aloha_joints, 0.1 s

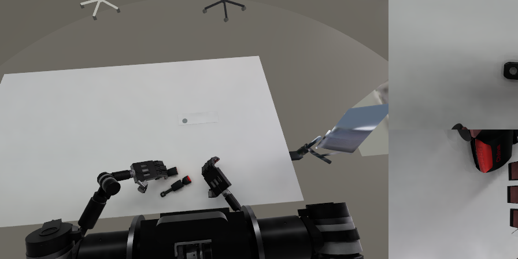R joints 93 -89 -137 -65 -140 27 109, 356 -151 29, 28 59 -76, 95 -28 13, 78, tips -28 90 163, -8 171 195, -12 194 170, -10 213 141. L joints 63 64 122 95 109 63 46, 329 276 88, -67 -40 -62, -72 18 67, 117, tips -34 -92 163, 51 -217 211, 51 -241 184, 47 -262 153. Camera 50 -15 1438, 42 -2 -91, -8 -100 -2
[1.099, 1.122, 2.131, 1.658, 1.905, 1.102, 0.795, 0.96, -0.034, -0.092, 0.163, 0.051, -0.217, 0.211, 0.051, -0.241, 0.184, 0.047, -0.262, 0.153, 1.623, -1.551, -2.383, -1.135, -2.449, 0.466, 1.908, 0.66, -0.028, 0.090, 0.163, -0.008, 0.171, 0.195, -0.012, 0.194, 0.170, -0.010, 0.213, 0.141]

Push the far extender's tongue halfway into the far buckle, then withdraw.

[1.154, 1.183, 2.134, 1.695, 2.063, 1.052, 0.679, 0.96, -0.034, -0.092, 0.163, 0.050, -0.217, 0.211, 0.051, -0.241, 0.184, 0.047, -0.262, 0.153, 1.634, -1.556, -2.380, -1.122, -2.446, 0.457, 1.905, 0.58, -0.028, 0.091, 0.162, -0.016, 0.161, 0.187, -0.020, 0.185, 0.163, -0.019, 0.204, 0.135]
